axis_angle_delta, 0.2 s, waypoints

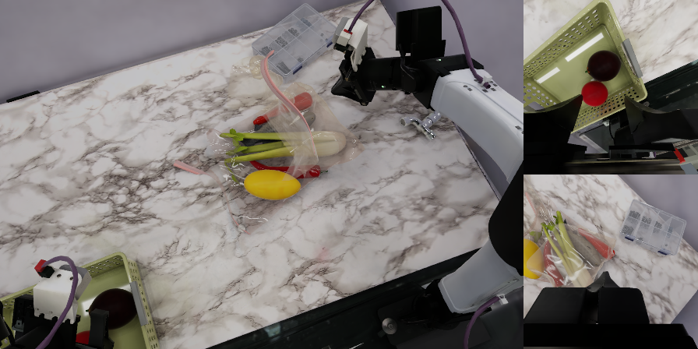R 472 -286 134, 59 56 -58, 70 -71 4, 0. L 174 305 127, 30 -21 -93, -49 -87 4, 88. Camera 143 -10 743, 31 -10 -95, -33 -94 -1

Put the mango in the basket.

right position: -0.8 0.8 -0.6; rotation: 0.50 0.85 0.17 3.0
left position: 2.1 -3.7 1.7; rotation: -0.44 -0.34 -0.83 8.4; gripper: 8.9
